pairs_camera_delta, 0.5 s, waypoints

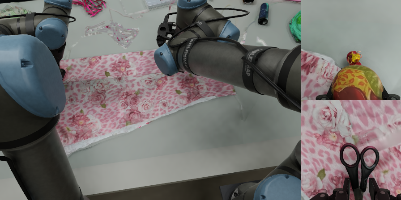R 116 -124 956, 1 46 89, 23 -86 45, 31. L -373 -65 938, -37 73 57, -72 -62 32, 60. Camera 856, 0 -46 -89

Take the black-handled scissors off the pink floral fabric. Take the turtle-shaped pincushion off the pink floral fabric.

R: position x=+0 y=+0 z=+0 grip=-31 | L: position x=-128 y=+26 z=-15 rotation rx=-2.1 ry=+1.5 rz=+7.5 grip=-40
